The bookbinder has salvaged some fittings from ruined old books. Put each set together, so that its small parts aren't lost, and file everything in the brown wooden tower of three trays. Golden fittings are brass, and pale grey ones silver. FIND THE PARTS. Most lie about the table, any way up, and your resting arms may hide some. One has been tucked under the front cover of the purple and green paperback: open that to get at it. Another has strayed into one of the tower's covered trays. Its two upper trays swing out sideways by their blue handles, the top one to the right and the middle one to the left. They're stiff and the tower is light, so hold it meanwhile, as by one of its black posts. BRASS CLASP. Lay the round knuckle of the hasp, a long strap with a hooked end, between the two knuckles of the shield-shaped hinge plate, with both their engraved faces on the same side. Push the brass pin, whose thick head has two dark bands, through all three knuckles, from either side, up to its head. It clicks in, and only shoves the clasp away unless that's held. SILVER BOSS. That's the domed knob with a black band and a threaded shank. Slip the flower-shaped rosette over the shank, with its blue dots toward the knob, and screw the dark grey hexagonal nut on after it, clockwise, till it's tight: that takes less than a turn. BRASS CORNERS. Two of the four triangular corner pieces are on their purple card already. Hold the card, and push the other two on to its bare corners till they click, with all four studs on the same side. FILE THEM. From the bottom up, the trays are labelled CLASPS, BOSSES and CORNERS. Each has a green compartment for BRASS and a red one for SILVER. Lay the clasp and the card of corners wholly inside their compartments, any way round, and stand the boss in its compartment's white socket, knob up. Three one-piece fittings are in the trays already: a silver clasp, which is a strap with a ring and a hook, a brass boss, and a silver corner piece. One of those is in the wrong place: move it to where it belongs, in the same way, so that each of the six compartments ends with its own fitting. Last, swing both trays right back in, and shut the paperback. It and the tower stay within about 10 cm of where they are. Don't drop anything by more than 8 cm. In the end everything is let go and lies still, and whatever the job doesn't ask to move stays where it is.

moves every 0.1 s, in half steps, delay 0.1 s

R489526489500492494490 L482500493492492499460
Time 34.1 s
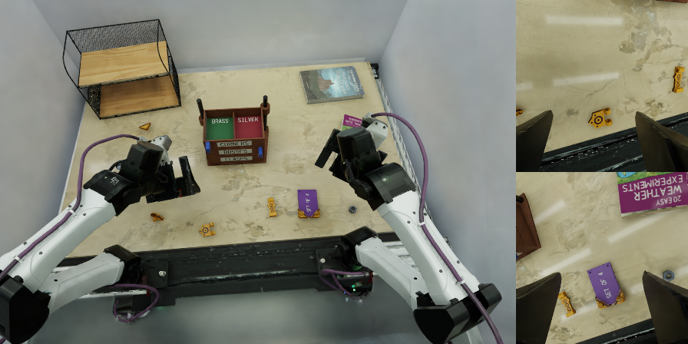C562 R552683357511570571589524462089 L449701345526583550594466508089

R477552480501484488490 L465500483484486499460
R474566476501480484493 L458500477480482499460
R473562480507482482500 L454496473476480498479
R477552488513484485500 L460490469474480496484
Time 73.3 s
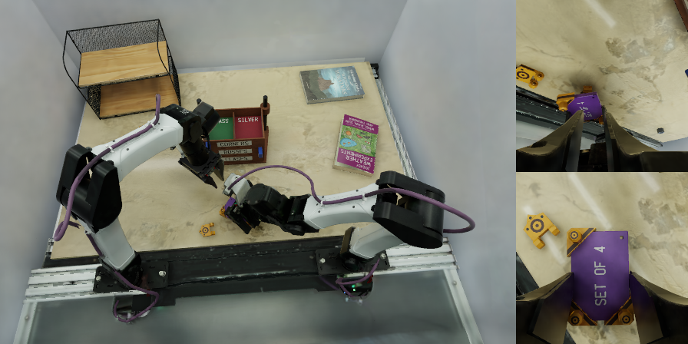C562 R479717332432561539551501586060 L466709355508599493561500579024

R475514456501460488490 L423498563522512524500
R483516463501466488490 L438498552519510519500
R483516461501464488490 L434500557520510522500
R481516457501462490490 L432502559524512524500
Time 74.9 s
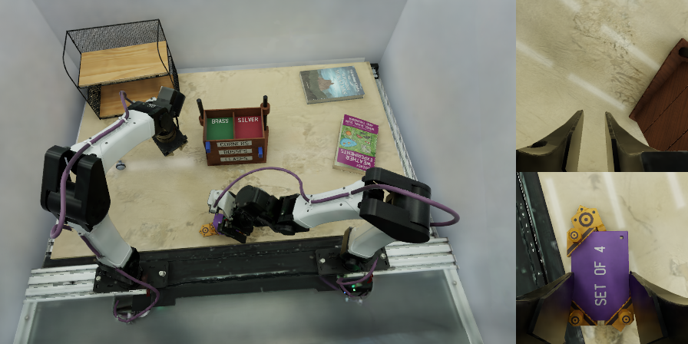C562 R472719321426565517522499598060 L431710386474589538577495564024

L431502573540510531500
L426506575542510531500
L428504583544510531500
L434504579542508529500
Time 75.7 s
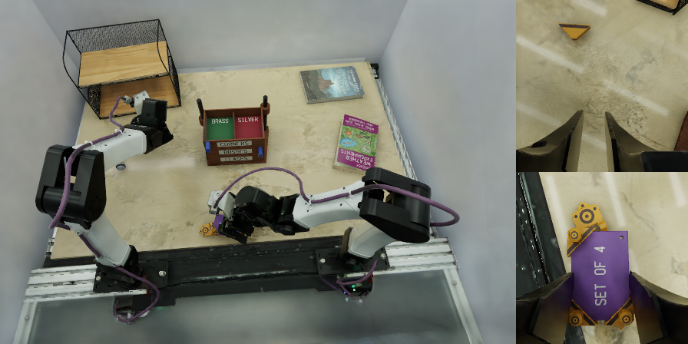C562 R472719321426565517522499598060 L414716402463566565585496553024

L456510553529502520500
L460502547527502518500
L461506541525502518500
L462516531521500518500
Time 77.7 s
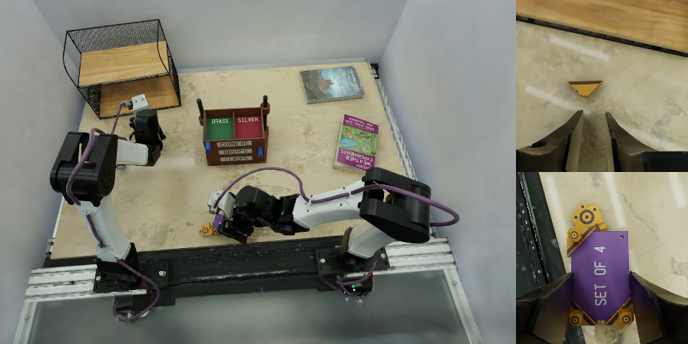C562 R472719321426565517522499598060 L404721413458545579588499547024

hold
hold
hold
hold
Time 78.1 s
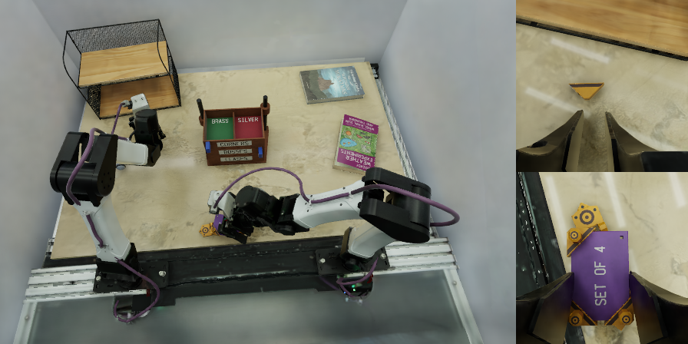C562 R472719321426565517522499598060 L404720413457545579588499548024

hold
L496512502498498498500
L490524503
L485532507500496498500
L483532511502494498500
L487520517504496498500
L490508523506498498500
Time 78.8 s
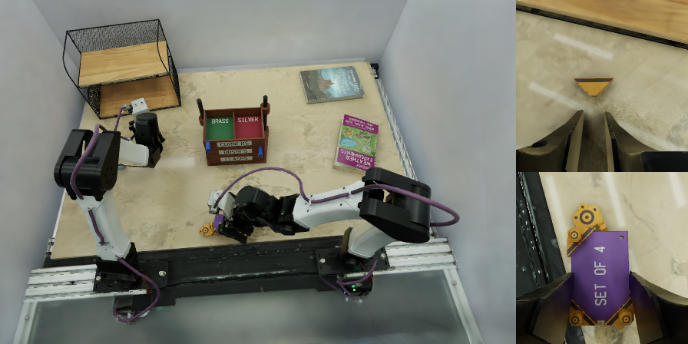C562 R472719321426565517522499598060 L402726413455545577587500550024

L490508523
L490510525
L493510518
L495510518
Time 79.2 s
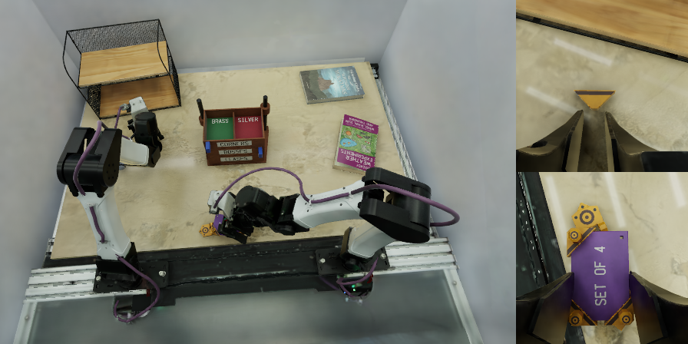C562 R472719321426565517522499598060 L400726416454543578586498552024

L497510516
L499510516494502498500
L497510516494504498500
L499510518494504498500
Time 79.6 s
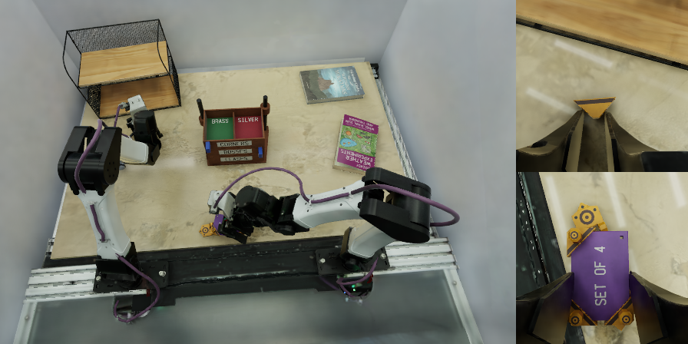C562 R472719321426565517522499598060 L398726418453543577585498552024

L499510514494504498500
L501510512494504498500
L504510506494504498500
L506510506494504498500
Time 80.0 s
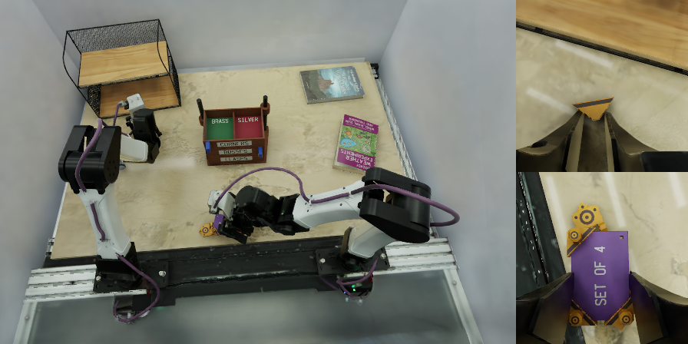C562 R472719321426565517522499598060 L397726419453542577585498553024

L506510506494504498500
L506510506494504498500
L506510504494504498500
L504510500494504498500
L504510498
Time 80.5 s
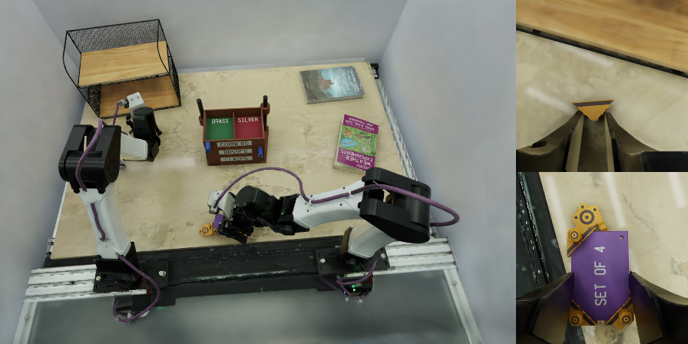C562 R472719321426565517522499598060 L398726420454543577585498552024

L504510496
L504510494
L504510494
L504510494
L504510494
L502504498
L500498502
L498492504498500500500
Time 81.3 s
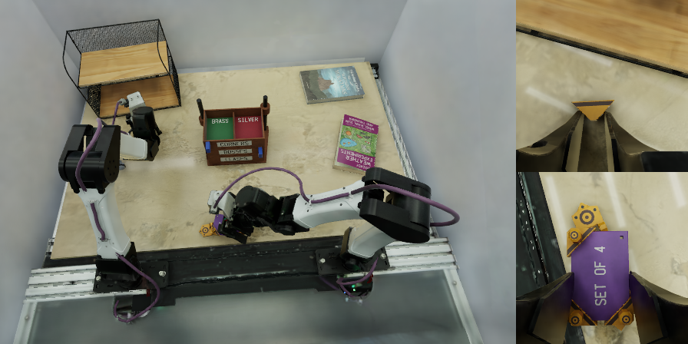C562 R472719321426565517522499598060 L398726420454544577586498552024

L495488508
L493486508
L493482508
L491480507
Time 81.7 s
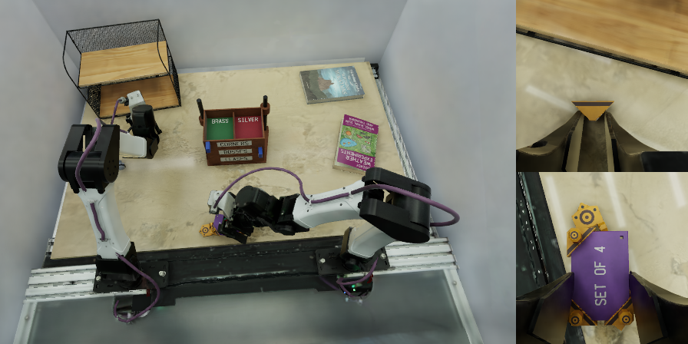C562 R472719321426565517522499598060 L398726421455546577586499551024

L489478507
L491478507
L491478507506496502500
L490478505506496502500
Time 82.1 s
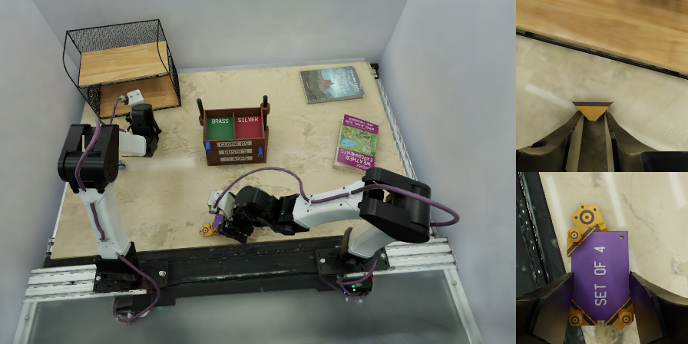C562 R472719321426565517522499598060 L398726421456547577586499550024

L490478505506496502500
L492478505506496502500
L492476505506496502500
L492478505506496502500
L492478505506496502500
L492478505506496502500
L494480506506498502500
L494480506506498502500
L494480506506498502500
L496480506506498502500
L498480506506498500500
L500482506506498500500
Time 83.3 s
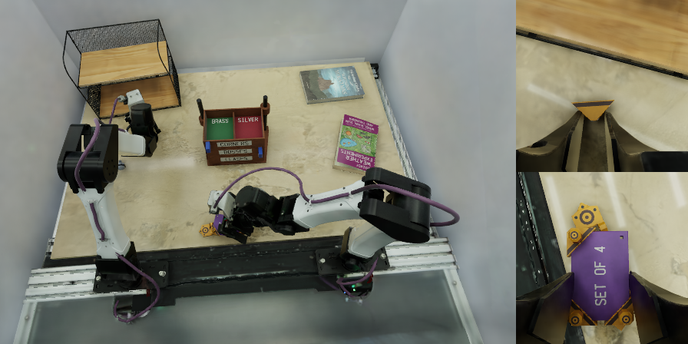C562 R472719321426565517522499598060 L397726421455547576586500551024

L502482506506500500500
L502486506
L504490506
L504494506
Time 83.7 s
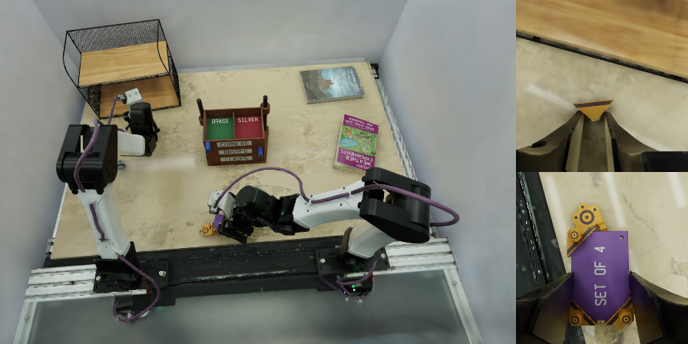C562 R472719321426565517522499598060 L396724421454546576586499552024

L504496504
L502496504
L502496504
L500498504
L502498502
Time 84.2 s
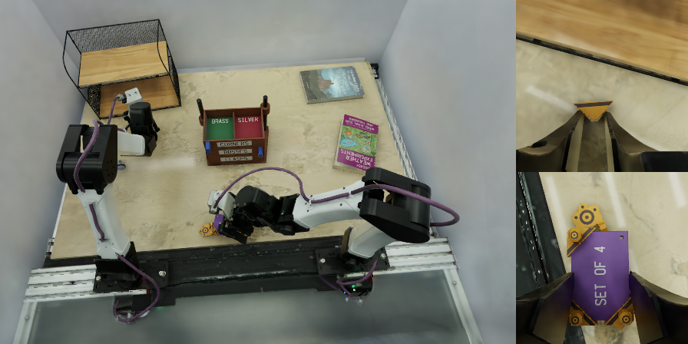C562 R472719321426565517522499598060 L396724422454545577586499552024

hold
hold
hold
L500502500500500500534
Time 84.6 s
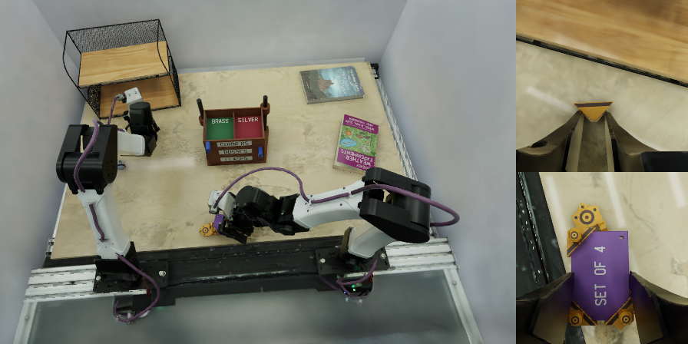C562 R472719321426565517522499598060 L396724422454545577586499552024

L500502500500500500534
L500502500500500500525
hold
hold
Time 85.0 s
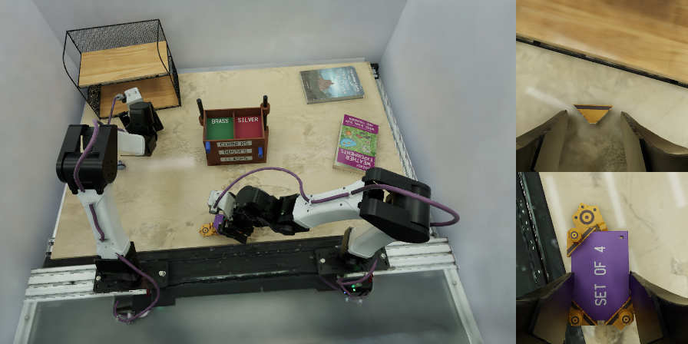C562 R472719321426565517522499598060 L396723422454544577586498552058

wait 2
L498506504498498500500
L495510508498494500500
L493512512498494500500
L491522509496492500500
L490536503492490499500
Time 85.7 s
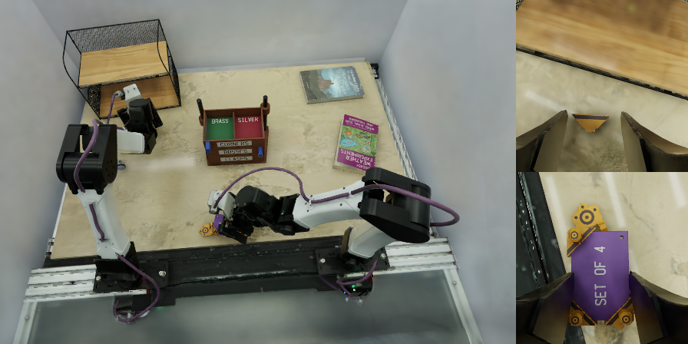C562 R472719321426565517522499598060 L396719425453541578585497553058

L490550499488490499500
L492554493486492497500
L493554487486494497500
L497548486486496497500
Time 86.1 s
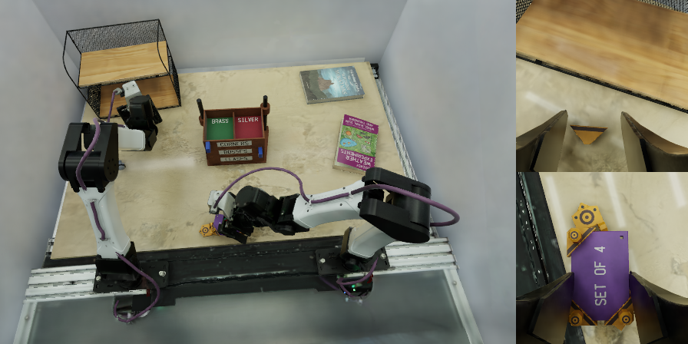C562 R472719321426565517522499598060 L395720427451541577584497555058

L497546486488496497500
L499546486488496497500
L499546486488496497500
L499542488488498497500
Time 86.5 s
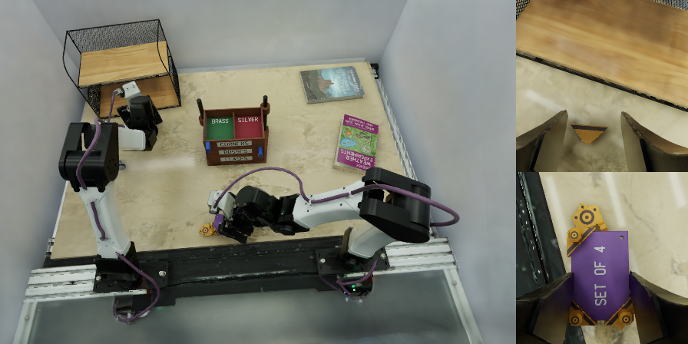C562 R472719321426565517522499598060 L395722426451542576583497555058

L499530490492498499500
L498510496
hold
hold
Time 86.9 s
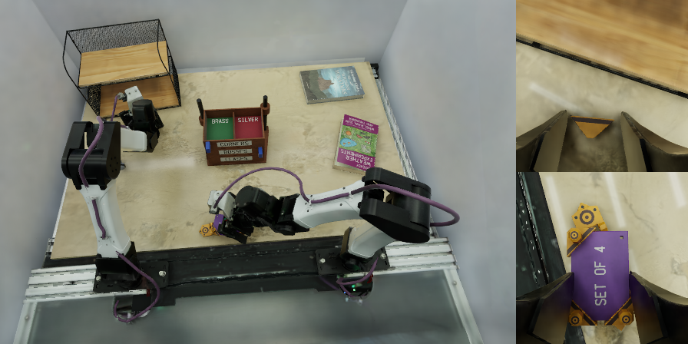C562 R472719321426565517522499598060 L394726425450545574583499556058

hold
L502498498
L504500496
L502500496500500500460
L500500496500500500460
L500500496500500500460
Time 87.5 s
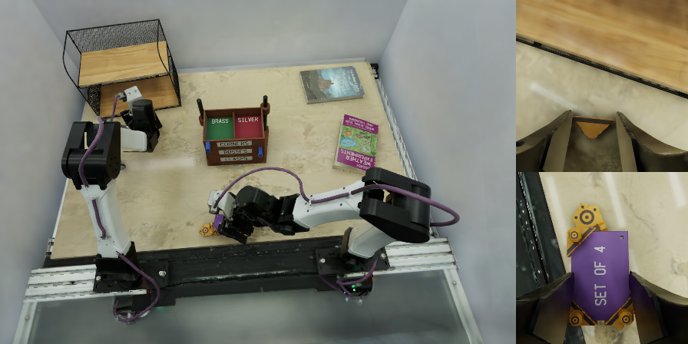C562 R472719321426565517522499598060 L394726425450545574582499557041

L500500496500500500460
L500500496500500500460
L500500496500500500460
L507482492494500498490
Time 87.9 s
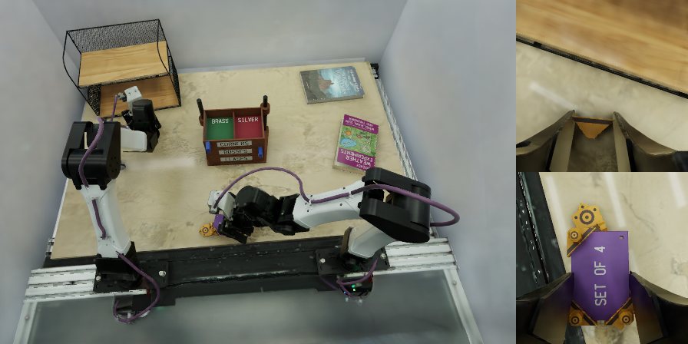C562 R472719321426565517522499598060 L394726425450545574582499557041

L511464489490502495490
L524462476479502488490
L539462467469506484490
L555466462464508477490
L567472459460510473490
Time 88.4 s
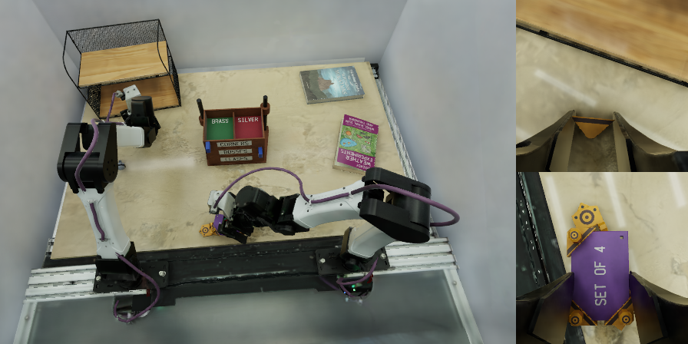C562 R472719321426565517522499598060 L396724421452556567582502557041

L574484449456510471490
L574492441452510468490
L573494435448510468490
L573490433448510468490
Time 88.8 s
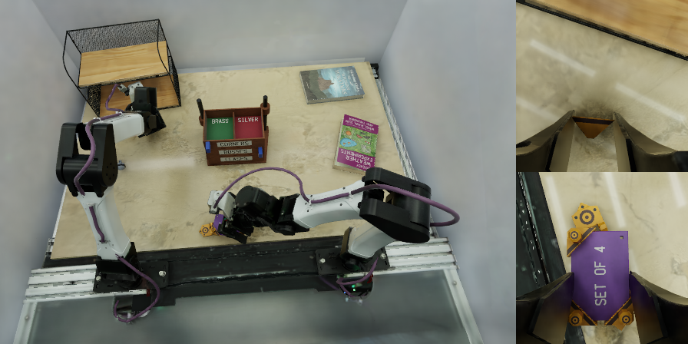C562 R472719321426565517522499598060 L405725415461575554584504554041

L573490431448510468490
L575500427446510468490
L576514419442510468490
L576522417438510467490
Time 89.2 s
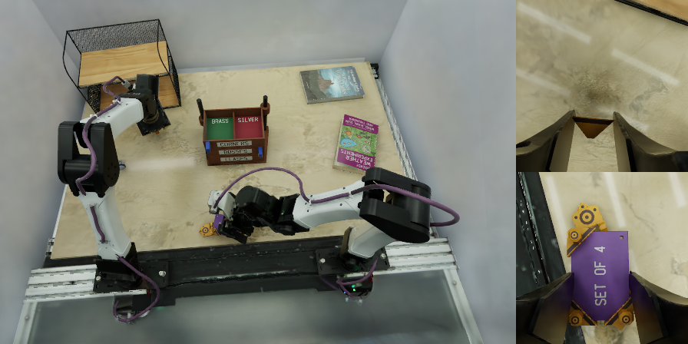C562 R472719321426565517522499598060 L413721410474587541586502551041

L575526411436510469490
L575522411436510469490
L572514413440508470490
L566510419444508472490
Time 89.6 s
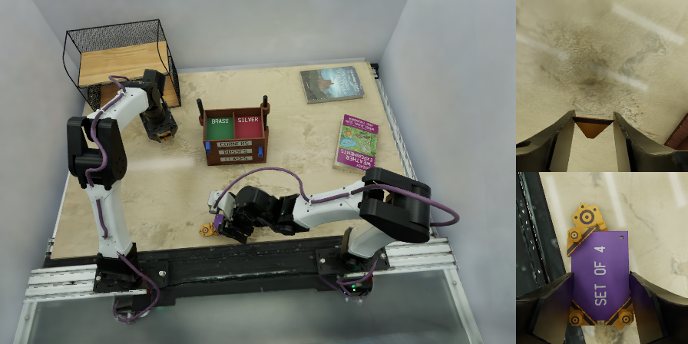C562 R472719321426565517522499598060 L422725403486597519588503548041

L556506426454506477490
L543514437463506481490
L534518448471504486490
L529520462477504488490
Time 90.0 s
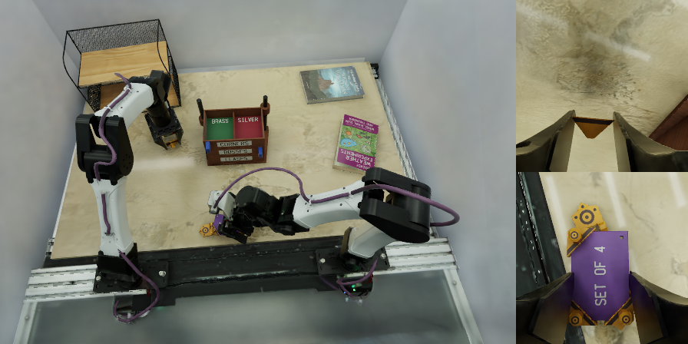C562 R472719321426565517522499598060 L427727397494600504589504546041

L524518470483502491490
L522516476487502491490
L520512479488502493490
L518514479490504493490
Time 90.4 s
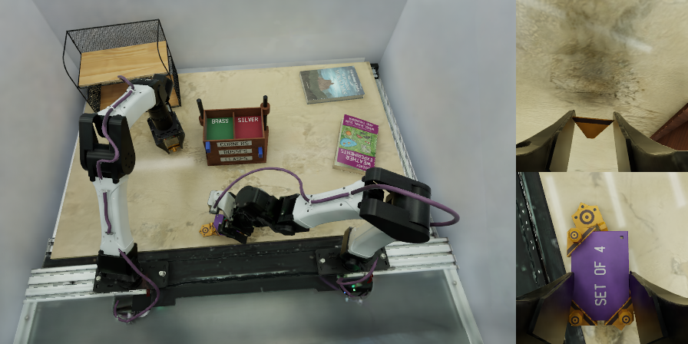C562 R472719321426565517522499598060 L428729395495600501589504546041

L516518479490504493490
L516522479490504493490
L516522477488502495490
L516520475488502495490
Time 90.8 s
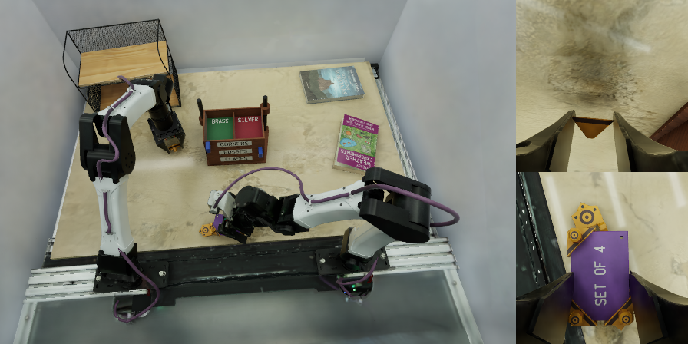C562 R472719321426565517522499598060 L428730396496600501589503546041

L514518473488504495490
L514514475488504495490
L514514475488504495490
L516512475488504495490
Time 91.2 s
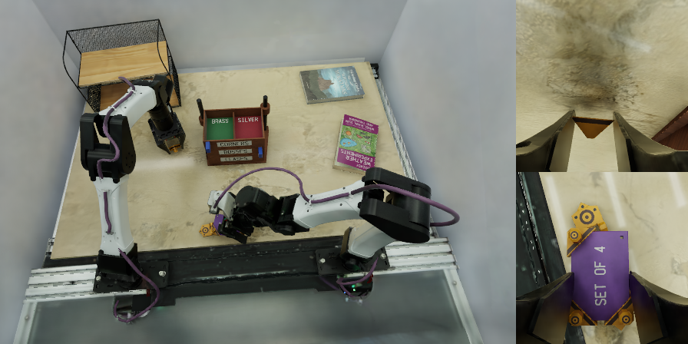C562 R472719321426565517522499598060 L428731396496600501589503546041

L514512475488502495490
L510510479490502497490
L505506484494500498490
L499500490
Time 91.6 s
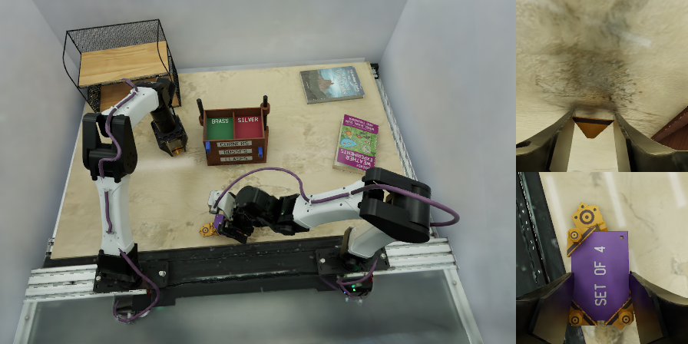C562 R472719321426565517522499598060 L430733393498600498589503545041

L498498494
L498496496
L498496496
L498496496
L498498496
L498498496
L498498496
L498498498
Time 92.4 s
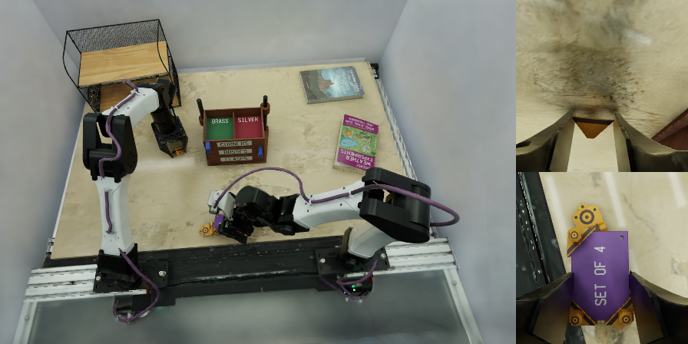C562 R472719321426565517522499598060 L430733393498600497589503545041

L496498498
L496498498
L496498498500500502514
L496498500500500502512
L496498500500500502512
L498498504
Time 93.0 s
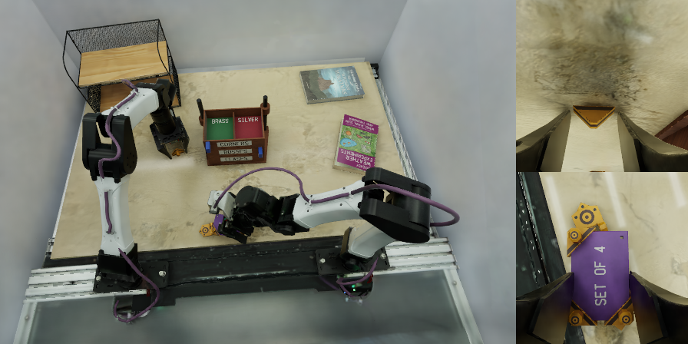C562 R472719321426565517522499598060 L430733392498600496589503545052

L498498504
L498498504
L500498504
L500464500
L502430498498500500500
L505396490500500504500
L507364492508500505500
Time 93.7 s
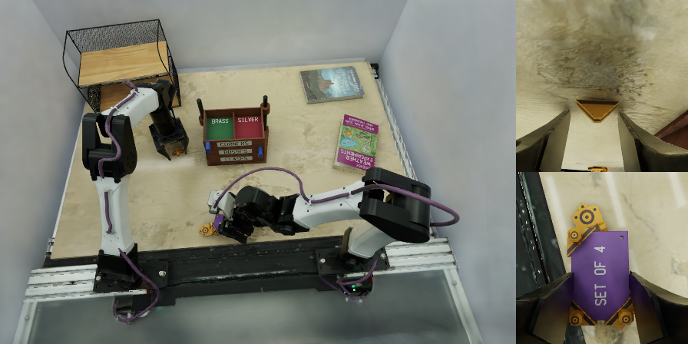C562 R472719321426565517522499598060 L430730390498600492589505544052

L507380488525498510500
L503400484539496513500
L499430490551494516500
L498454506559492516500
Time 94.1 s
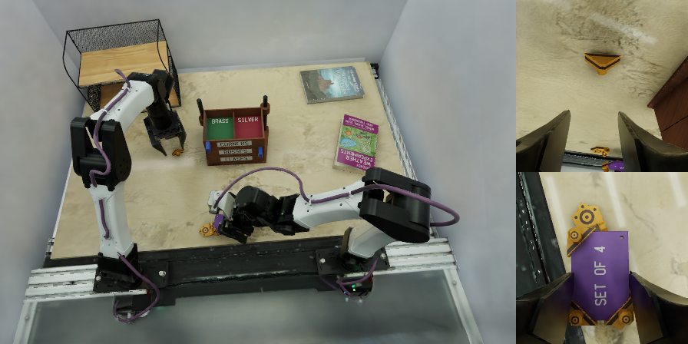C562 R472719321426565517522499598060 L430716383493600500589506545052

L498472530567492519488
L499476542571492519488
L503472548573494519483
L502464554577494520491
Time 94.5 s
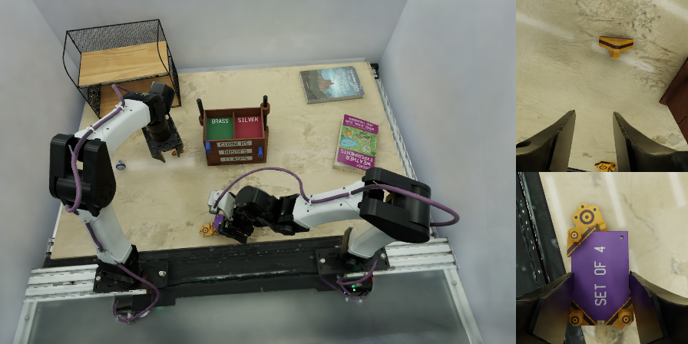C562 R472719321426565517522499598060 L430715379483596521589505546039

L502466558577494520486
L502470558577494522491
L504480560577496522493
L505486563576496524500
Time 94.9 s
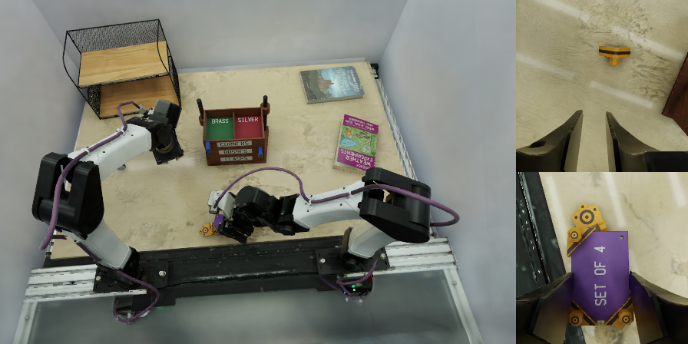C562 R472719321426565517522499598060 L430716379474585545589503545025

L507490565575496521500
L509486567571498521500
L509478569567498517500
L509472567559498514500
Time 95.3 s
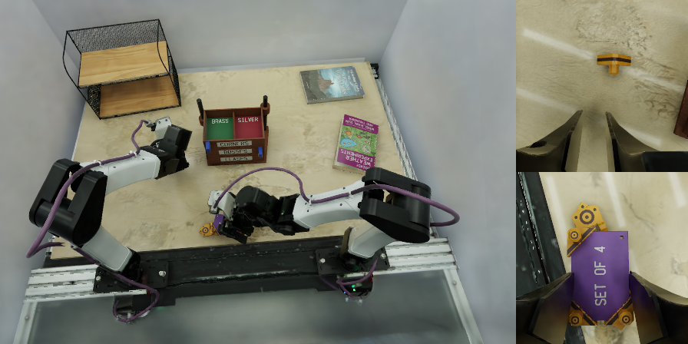C562 R472719321426565517522499598060 L430722380466570563590504544025

L510474561551496512500
L508480551541496511500
L509484543537498509500
L507486537533498508500
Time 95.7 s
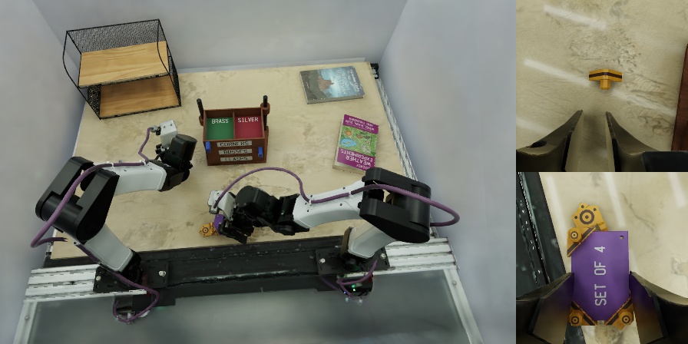C562 R472719321426565517522499598060 L431723384463558573590502544025

L508486535533498508500
L508484533530498506500
L506478531526498504500
L506472531522496502500
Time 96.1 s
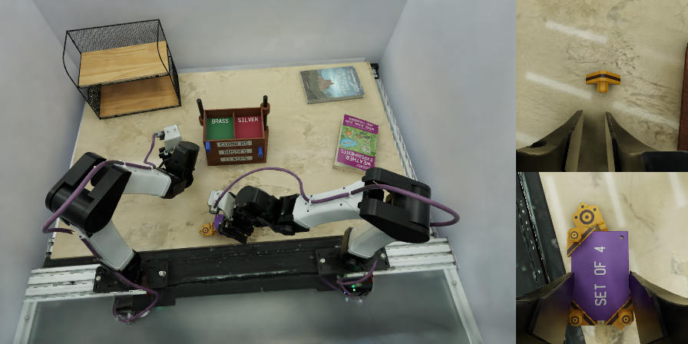C562 R472719321426565517522499598060 L431725384462551577590503543025

L506470529518496499500
L506476525514496499500
L507480521512498499500
L507480521512498499500
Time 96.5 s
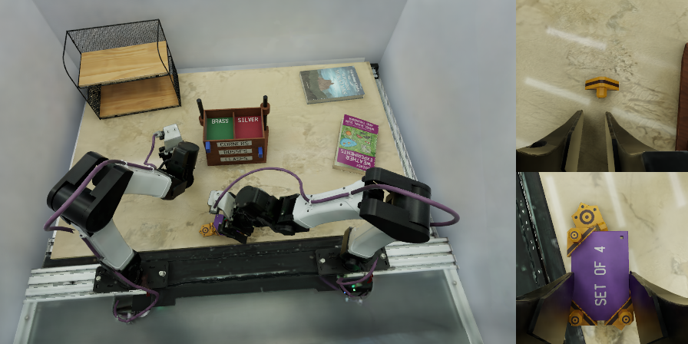C562 R472719321426565517522499598060 L431723386461548579590501544025

L507482519510498499500
L505486514506498498500
L505490510
L505492508
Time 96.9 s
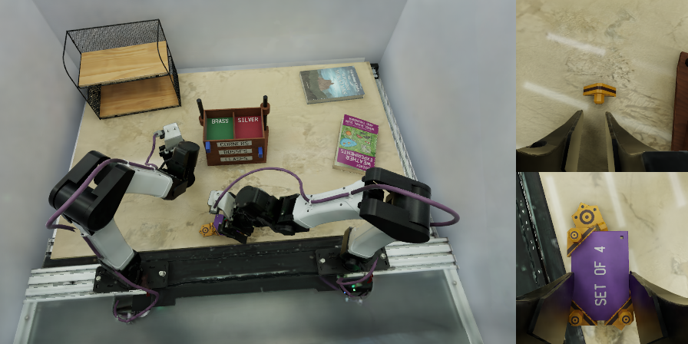C562 R472719321426565517522499598060 L432721387460545580589500545025

L504498502
L500502500
hold
L500504498
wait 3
L498502498
L498504498
